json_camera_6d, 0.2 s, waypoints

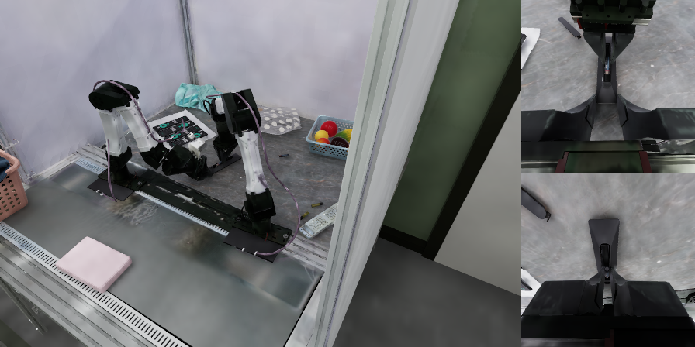R -153 -62 1444, 11 69 72, 67 49 -57, 9. L -220 -12 1404, 66 -12 74, 70 46 -55, 44. Camera 902, 0 -77 -64
{"right": {"position": [-0.153, -0.062, 1.444], "rotation": [0.738, -0.542, 0.403, 0.666, 0.486, -0.566], "gripper": 0.009}, "left": {"position": [-0.220, -0.012, 1.404], "rotation": [0.272, -0.880, -0.389, 0.696, 0.459, -0.552], "gripper": 0.044}}

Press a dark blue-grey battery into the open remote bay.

{"right": {"position": [-0.161, -0.056, 1.437], "rotation": [0.718, -0.552, 0.424, 0.686, 0.461, -0.563], "gripper": 0.000}, "left": {"position": [-0.220, -0.013, 1.404], "rotation": [0.273, -0.880, -0.389, 0.696, 0.459, -0.552], "gripper": 0.000}}
